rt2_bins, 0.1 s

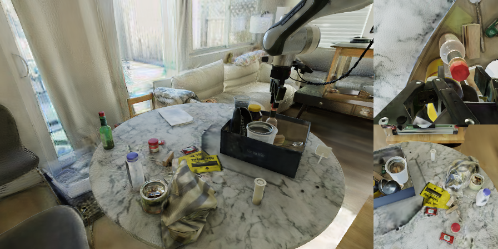R 555 -299 184, 1 0 -100, -72 69 -1, 45. Camera 111 525 526, 71 -54 -46, -62 -79 -2

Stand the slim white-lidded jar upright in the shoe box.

0 123 138 131 129 128 126 126
